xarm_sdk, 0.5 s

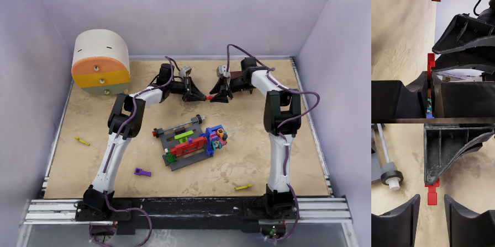R 469 -113 83, 0 94 -35, 100 0 0, 36. L 473 -73 69, 1 -98 -22, 5 -22 97, 4. Camera -162 13 966, 49 -1 -87, -1 -100 0
right.set_servo_cartesian([469.4, -113.0, 83.2, 179.6, -69.8, 90.6])
right.set_gripper_position(342)
left.set_servo_cartesian([472.6, -72.8, 69.1, 102.5, 2.8, 1.5])
left.set_gripper_position(40)

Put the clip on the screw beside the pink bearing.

right.set_servo_cartesian([468.3, -113.0, 83.1, 179.6, -69.8, 90.6])
right.set_gripper_position(340)
left.set_servo_cartesian([473.6, -72.6, 71.7, 104.0, -31.0, -6.5])
left.set_gripper_position(0)
